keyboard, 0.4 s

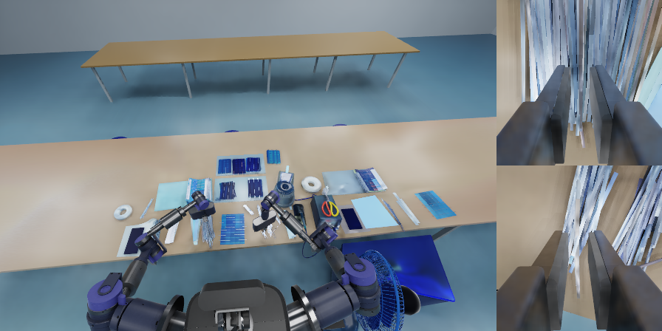R 81 1276 584, 0 100 0, 87 0 49, 11. L -313 1286 661, 1 100 0, -94 1 -33, 11. Camera 1320, -1 74 67, 100 2 0

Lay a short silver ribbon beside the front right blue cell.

R> f2 x1 L> f2
